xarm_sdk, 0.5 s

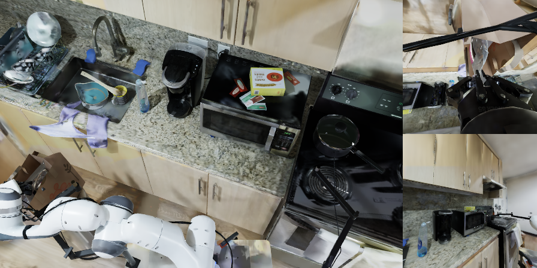R 305 742 196, 63 -13 -77, 29 95 8, 9. Camera -326 -6 1617, 53 0 -85, -1 -100 0
arm.set_servo_cartesian([305.2, 741.8, 195.6, 173.9, 39.7, 159.3])
arm.set_gripper_position(84)

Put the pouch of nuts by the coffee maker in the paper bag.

arm.set_servo_cartesian([295.5, 745.6, 156.1, 175.1, 41.7, 159.1])
arm.set_gripper_position(0)
